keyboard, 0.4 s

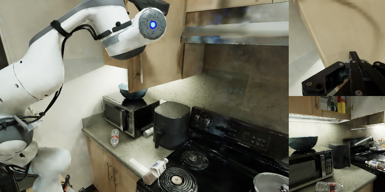R -23 -20 763, -13 1 99, 93 34 12, 0. Camera 852, 0 35 94, 100 0 0

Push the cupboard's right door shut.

> a17 w18 e2
